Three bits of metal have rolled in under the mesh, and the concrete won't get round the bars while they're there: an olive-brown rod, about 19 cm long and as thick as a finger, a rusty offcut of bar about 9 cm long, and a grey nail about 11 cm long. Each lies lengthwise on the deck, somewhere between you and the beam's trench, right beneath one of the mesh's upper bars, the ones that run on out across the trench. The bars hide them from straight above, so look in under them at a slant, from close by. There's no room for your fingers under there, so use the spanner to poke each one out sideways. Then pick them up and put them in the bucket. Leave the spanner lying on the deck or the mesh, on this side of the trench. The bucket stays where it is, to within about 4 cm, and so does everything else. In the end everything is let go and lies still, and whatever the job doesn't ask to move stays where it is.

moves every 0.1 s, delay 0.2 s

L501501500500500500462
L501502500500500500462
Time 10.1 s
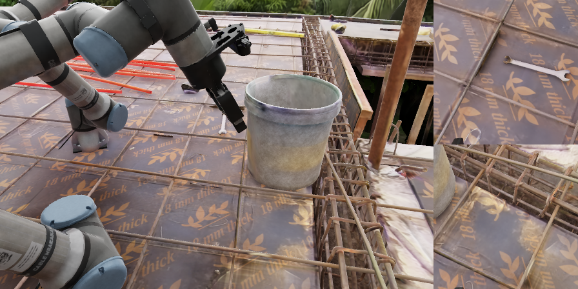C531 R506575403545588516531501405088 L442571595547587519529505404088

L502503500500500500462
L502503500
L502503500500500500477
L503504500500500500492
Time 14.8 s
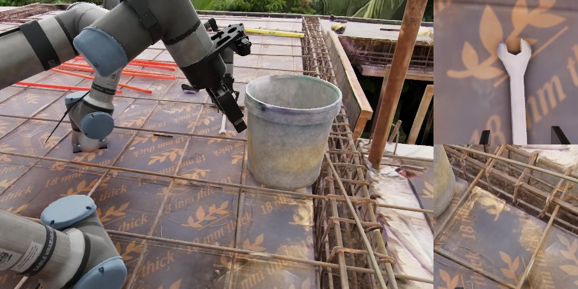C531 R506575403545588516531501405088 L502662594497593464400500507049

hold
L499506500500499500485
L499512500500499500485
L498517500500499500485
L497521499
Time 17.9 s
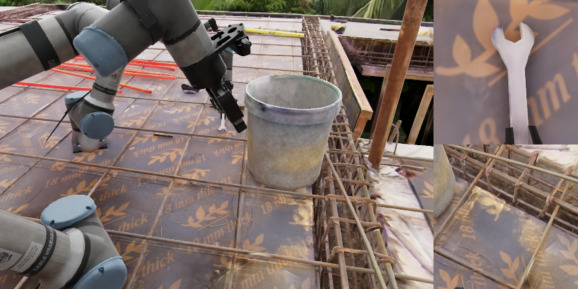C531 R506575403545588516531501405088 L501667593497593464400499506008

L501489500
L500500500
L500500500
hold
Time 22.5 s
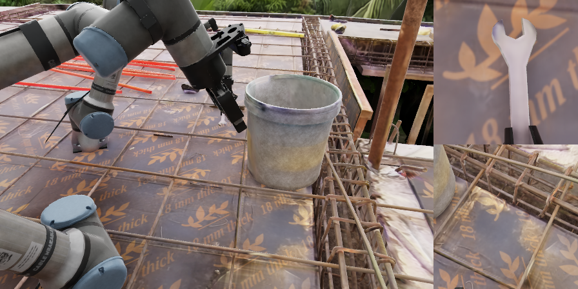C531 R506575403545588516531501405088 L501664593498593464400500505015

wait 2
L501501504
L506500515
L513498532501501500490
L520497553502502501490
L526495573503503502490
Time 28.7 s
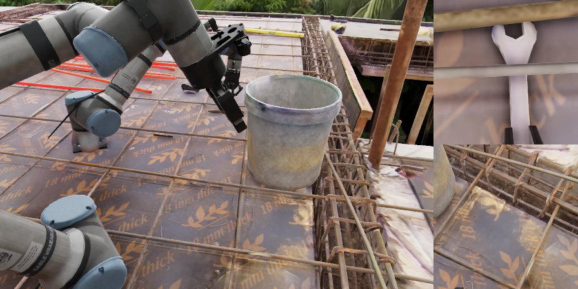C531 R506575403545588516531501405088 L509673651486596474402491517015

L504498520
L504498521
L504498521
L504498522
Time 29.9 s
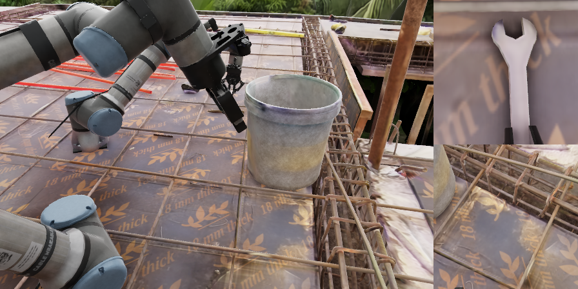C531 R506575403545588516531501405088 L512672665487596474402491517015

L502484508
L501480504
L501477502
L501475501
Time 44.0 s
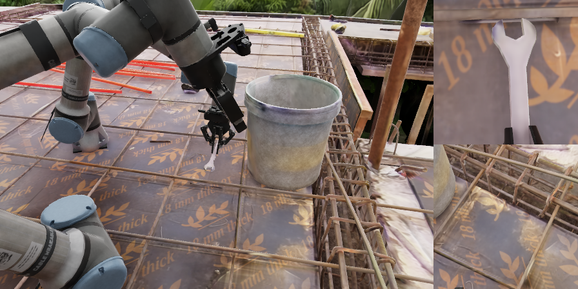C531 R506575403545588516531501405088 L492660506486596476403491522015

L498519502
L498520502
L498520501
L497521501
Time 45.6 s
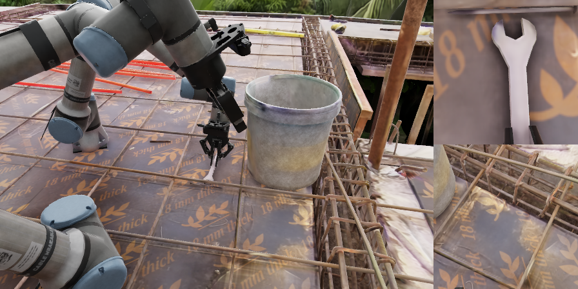C531 R506575403545588516531501405088 L491673502486596475403492522015

L494501479
L493501478
L493501478
L493501478
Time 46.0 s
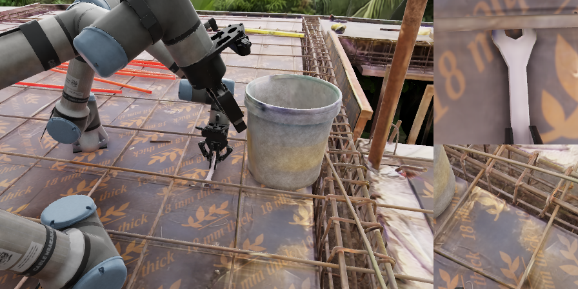C531 R506575403545588516531501405088 L489673497486596475403492522015

L494501480
L494501482
L495501485
L496501488
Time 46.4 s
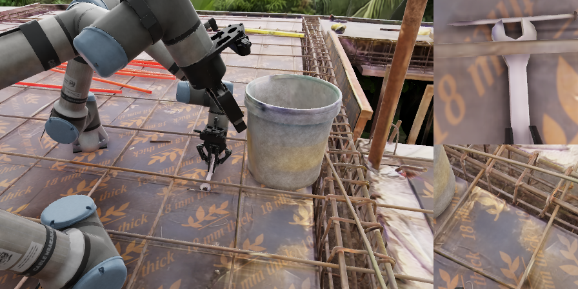C531 R506575403545588516531501405088 L488673492486596475403492522015

L498499493
L499497496
L500497503
L502497509
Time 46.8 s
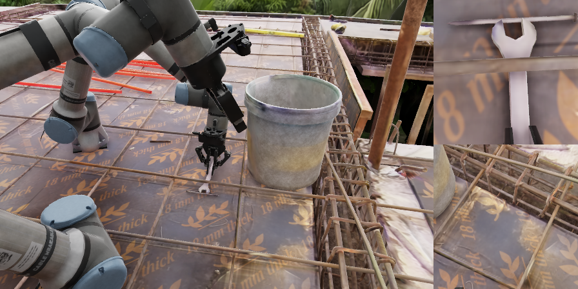C531 R506575403545588516531501405088 L487673490486596475403491522015

L503497514
L504497518
L504497519
L505497520
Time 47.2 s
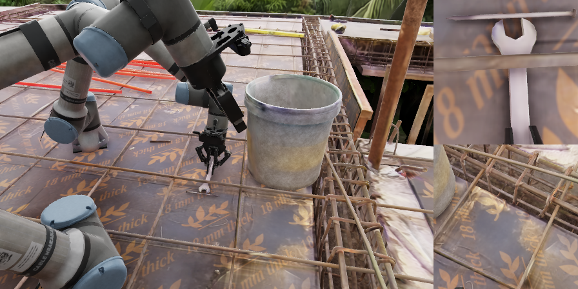C531 R506575403545588516531501405088 L488673492486596475403491522015

L504498520
L504498521
L504498521
L504498521
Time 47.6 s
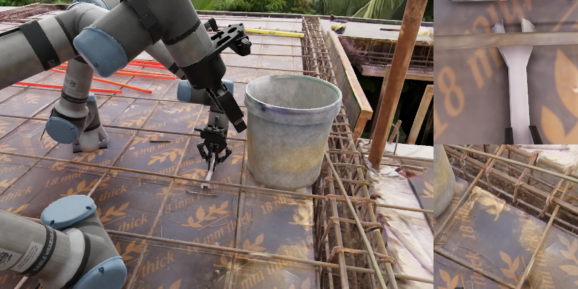C531 R506575403545588516531501405088 L489673497486596475403491522015

L504498521
L504498520
L504501521497500498490
L504504521494500496490
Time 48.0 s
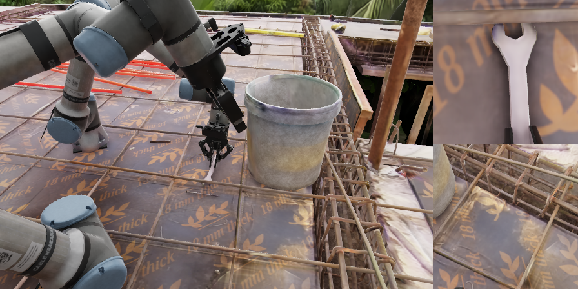C531 R506575403545588516531501405088 L490673501486596475403491522015

L502504516494500496490
L502505513493500495490
L501505511493500494490
L501504508494500495490
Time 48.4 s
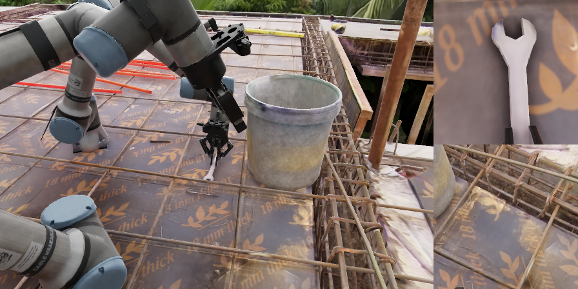C531 R506575403545588516531501405088 L491674506488595471403495523015

L500502505496500497490
L500500503497500498516
L500499502499500499516
L500497501499500499516
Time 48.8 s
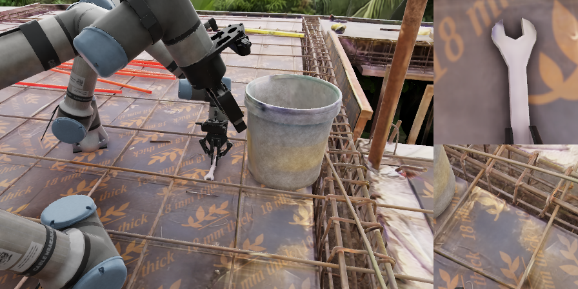C531 R506575403545588516531501405088 L491675507492594467403499523015

L499496501500500500516
L499491501500500500508
L499486500
L499481500502492501500
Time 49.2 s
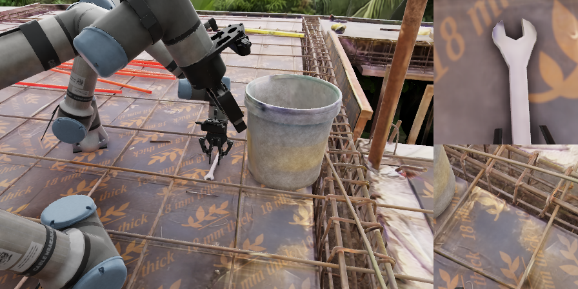C531 R506575403545588516531501405088 L491674508492594466403500523031

L500477500504484502500
L500476501505476503500
L500475500506471504500
L499475500507468504500
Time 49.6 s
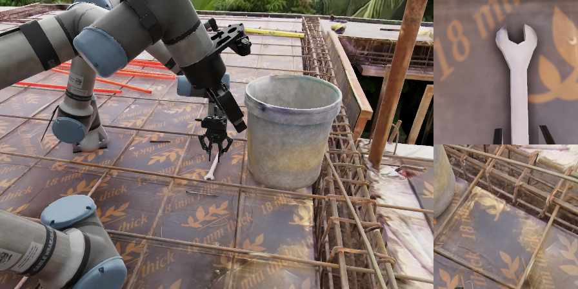C531 R506575403545588516531501405088 L492670508494594468401499515031

L500475500507467505500
L499481500506475504500
L499487500504483502500
L499493500502490501500
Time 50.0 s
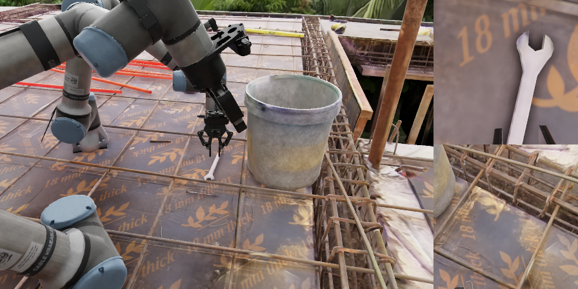C531 R506575403545588516531501405088 L492664508498596472401495489031

L499496500501495501500
hold
hold
hold
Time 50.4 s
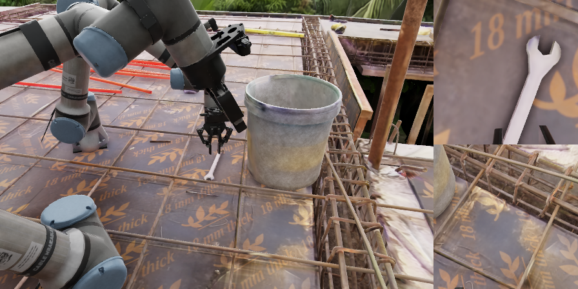C531 R506575403545588516531501405088 L492662508500596473402494480031

hold
L500500499
L500500497501498500500
L499501493501495501500
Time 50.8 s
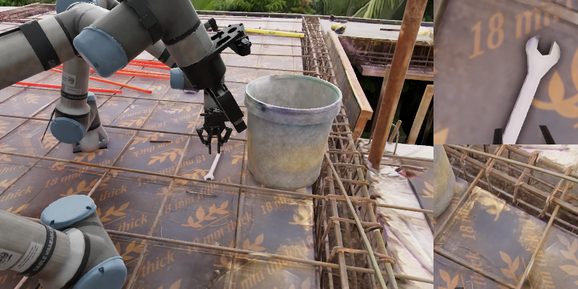C531 R506575403545588516531501405088 L491662508499596474402494480031

L498501488502491503500
L497502483503488504500
L495502478504484505500
L494503474505480506500
L492504470506477507500
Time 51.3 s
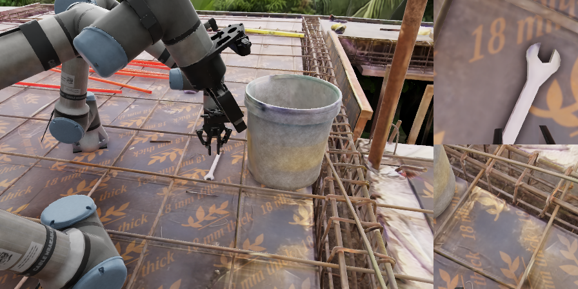C531 R506575403545588516531501405088 L491662505499597475404492472031

L491504466507474507500
L490505463508472507500
L488505461508471507500
L487505459509469507500
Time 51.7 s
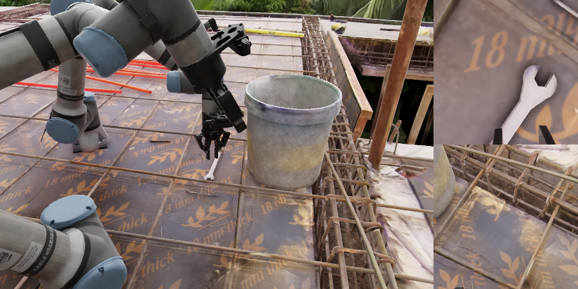C531 R506575403545588516531501405088 L489662497498598480412489453031

L486504459509468506500
L485504458509468505500
L485503459509468504500
L484503459508468503500
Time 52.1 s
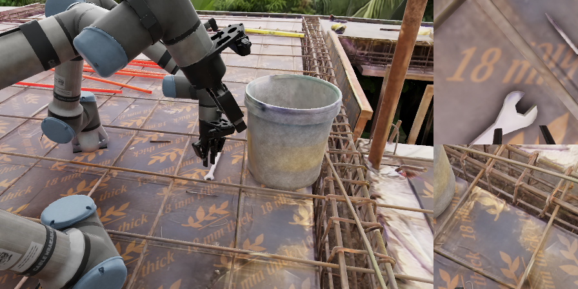C531 R506575403545588516531501405088 L486663487497599487428489431031

L484503461508469502500
L484503462507470501500
L485503465507472500500
L486503468506474499500
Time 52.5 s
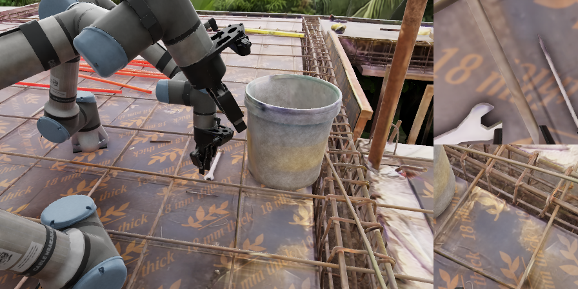C531 R506575403545588516531501405088 L482663477497600493449493414031

L487502472506477499500
L489502476505481499500
L491502481504485499500
L493502486502489499500
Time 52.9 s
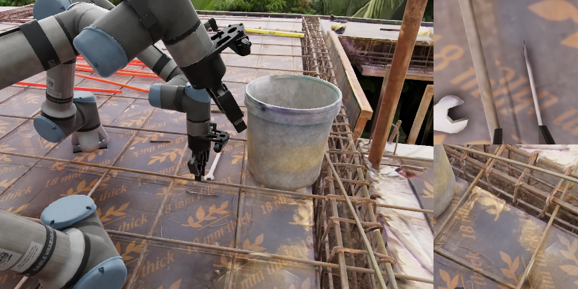C531 R506575403545588516531501405088 L479663470499600498468498405031

L495502491501493500500
L497502495501496500500
L499502497
L500502499
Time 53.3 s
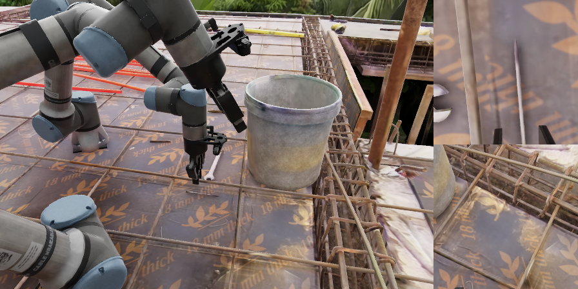C531 R506575403545588516531501405088 L477663467500600500477500403031

L500503500
L500503500
L500502500
hold
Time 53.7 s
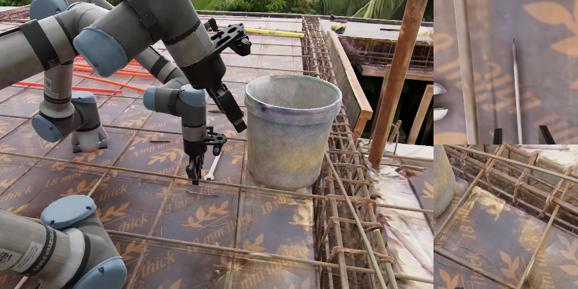C531 R506575403545588516531501405088 L477663466500600500478500403031

hold
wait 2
L498505500500500500493
L496510501500499500493
L494515501500499500493
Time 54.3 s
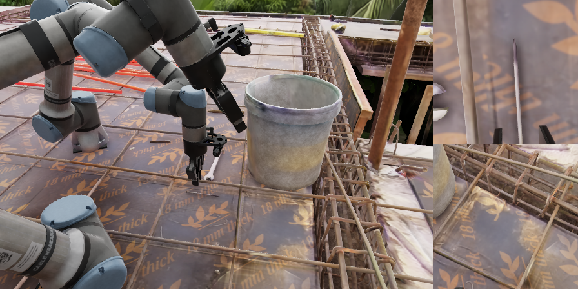C531 R506575403545588516531501405088 L477664466500600500478500403031

L491519501
L491521501500498500500
L490521501
L492522501
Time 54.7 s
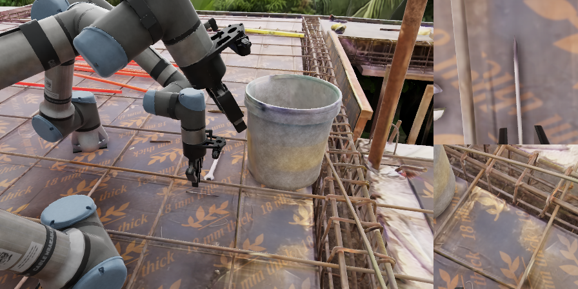C531 R506575403545588516531501405088 L476667467500600500478500402023

L494523501
L496521501
L498518501
L498514501
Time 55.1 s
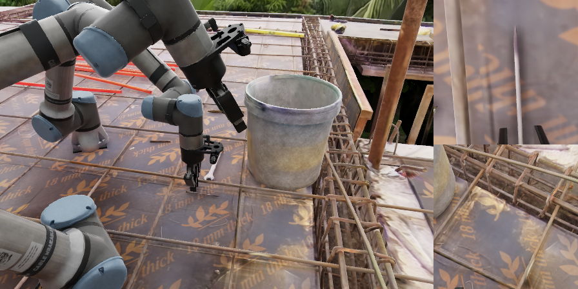C531 R506575403545588516531501405088 L475672467500600500479500402023

L499510500
L499506500
L499504500
L499502500500499500476
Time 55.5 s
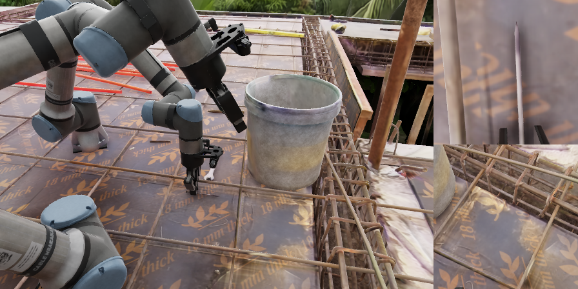C531 R506575403545588516531501405088 L475675467500600500479500402023

L499502501500499500476
L499501501500499500476
hold
L499500500500500500491
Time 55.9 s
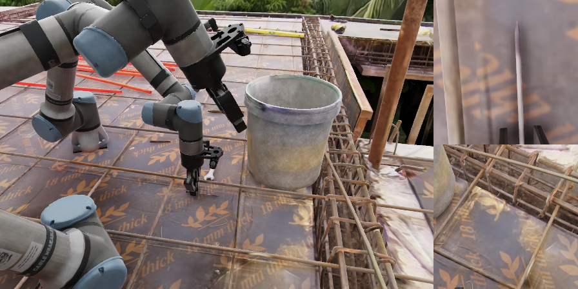C531 R506575403545588516531501405088 L474676467500600500480500402009

hold
L499494500
L499488500
L499482500
L500477500
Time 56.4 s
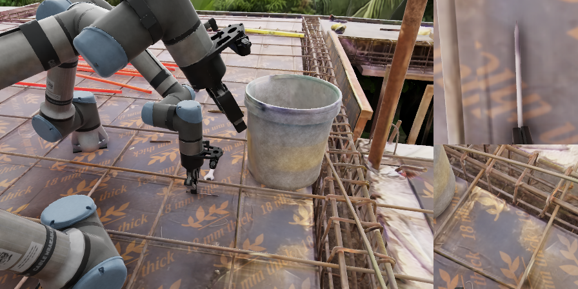C531 R506575403545588516531501405088 L474676467500600500480500402003

L502474500
L502473500
L502473500
L501472500
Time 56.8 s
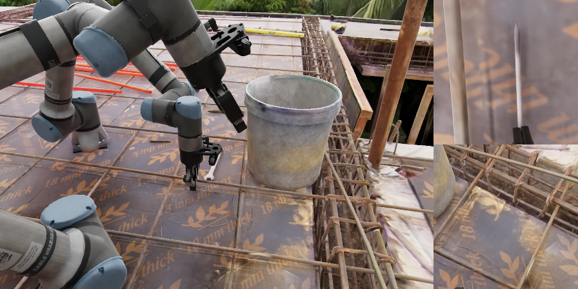C531 R506575403545588516531501405088 L474671467500600500480500402003

L501478500
L501484500
L501489500
L502493500
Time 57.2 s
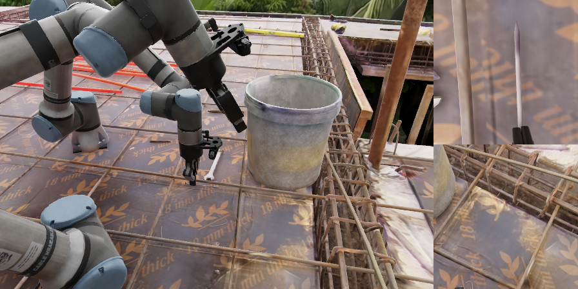C531 R506575403545588516531501405088 L474666467500600500480500402003

L502495500
L501498500
hold
hold
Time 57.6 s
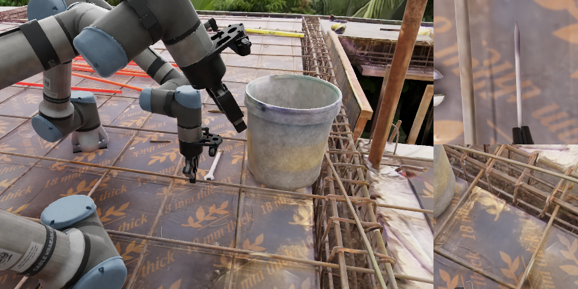C531 R506575403545588516531501405088 L474664467500600500480500402003

hold
hold
hold
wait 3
L504498499
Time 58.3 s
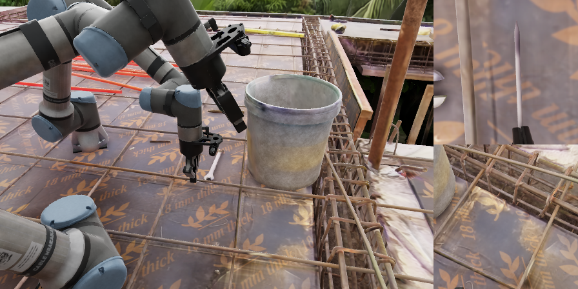C531 R506575403545588516531501405088 L474664467500600500480500402003

L515487498499502499497
L532469497499504498497
L552448497498507496497
L569425498498509495497
L582404501497511493497
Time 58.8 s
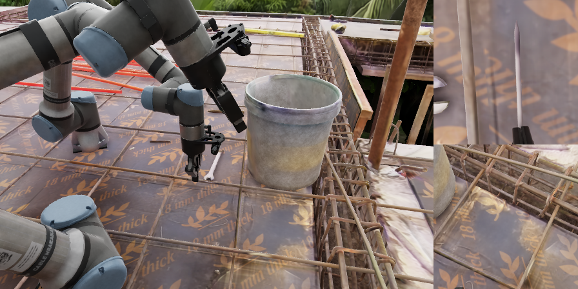C531 R506575403545588516531501405088 L479660466501600500478500402003

L566419501498509494497
L569405506498511493497
L569392511498512492497
L555411510499510493497
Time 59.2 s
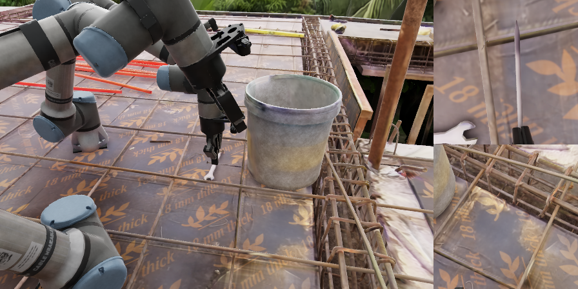C531 R506575403545588516531501405088 L496640466506600497470499405003

L556396515499511492497
L553386520500512491497
L540407518500510493497
L537397522500511492497
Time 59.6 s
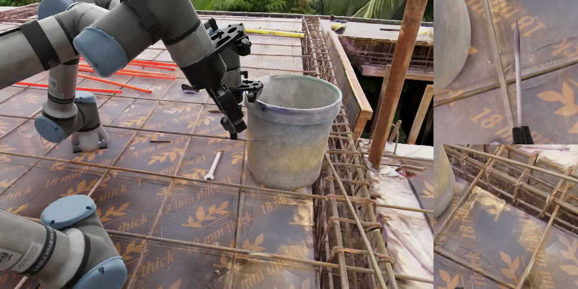C531 R506575403545588516531501405088 L511616469512599496461501408003

L531394526500511492497
L526390529501511492497
L520394529501511492497
L513408527501509493497
